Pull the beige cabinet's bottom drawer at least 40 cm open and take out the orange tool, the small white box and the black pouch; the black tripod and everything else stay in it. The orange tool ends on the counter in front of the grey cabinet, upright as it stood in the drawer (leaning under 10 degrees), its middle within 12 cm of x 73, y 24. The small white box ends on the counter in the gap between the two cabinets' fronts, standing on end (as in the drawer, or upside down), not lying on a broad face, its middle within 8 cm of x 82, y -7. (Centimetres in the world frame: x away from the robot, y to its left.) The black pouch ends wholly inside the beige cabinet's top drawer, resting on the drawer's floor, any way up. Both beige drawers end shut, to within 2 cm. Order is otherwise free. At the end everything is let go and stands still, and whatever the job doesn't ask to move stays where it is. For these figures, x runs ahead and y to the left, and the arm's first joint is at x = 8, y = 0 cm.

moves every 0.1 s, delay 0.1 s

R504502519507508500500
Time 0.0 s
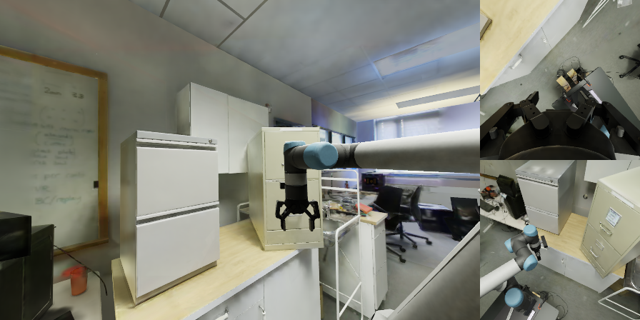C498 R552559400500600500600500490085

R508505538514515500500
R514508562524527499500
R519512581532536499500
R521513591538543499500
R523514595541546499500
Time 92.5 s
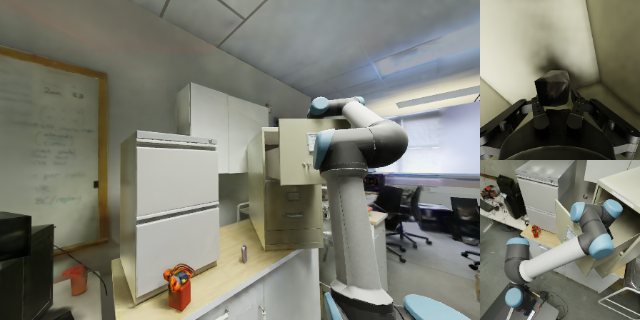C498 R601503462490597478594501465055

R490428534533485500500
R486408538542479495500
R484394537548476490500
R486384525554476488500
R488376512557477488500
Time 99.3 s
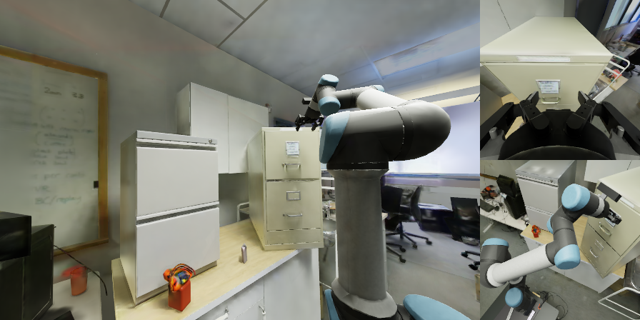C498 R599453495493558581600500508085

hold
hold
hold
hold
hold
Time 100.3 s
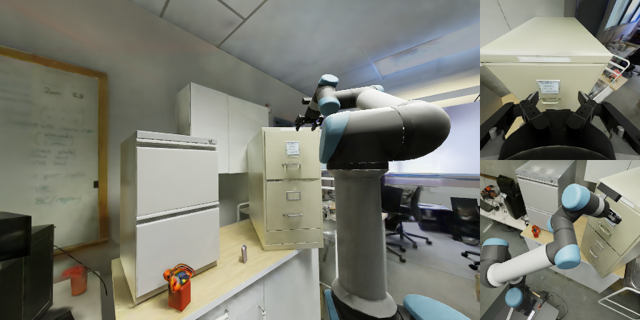C498 R599453495493558581600500508085

done
